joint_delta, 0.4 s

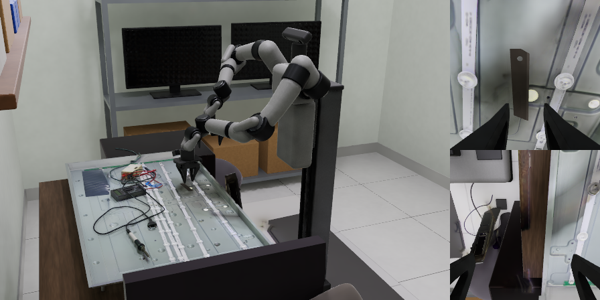R joints -53 73 -75 -141 -7 59 -57, 300 -190 162, -1 -1 -100, 100 -3 -1, 89. L joints -39 5 -65 -86 -38 76 -77, 441 -38 76, 0 1 -100, -98 -18 0, 32. Camera 912 1701 859, -32 -88 -34, -94 34 0

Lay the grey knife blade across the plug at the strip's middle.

L531489514527488475529501
